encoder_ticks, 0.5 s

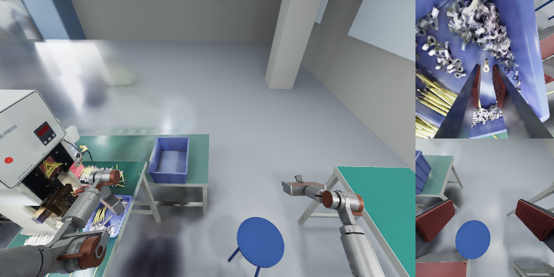R joints 109 -76 -86 -78 16 53 -8, 605 -441 166, 71 -3 -70, 0 -100 3, 84. L joints -116 -93 83 -53 6 78 36, 526 483 20, -1 0 -100, -55 -84 1, 15. Torso joints 308. Base. Camera 59 2 955, 75 0 -66, 0 -100 0
3291,1187,1067,1163,2234,2653,1953,84,732,985,2998,1451,2116,2941,2462,15,308,0,0,2048

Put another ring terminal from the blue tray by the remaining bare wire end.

3291,1187,1067,1163,2234,2653,1953,84,722,987,3000,1471,2114,2931,2459,14,308,0,0,2048
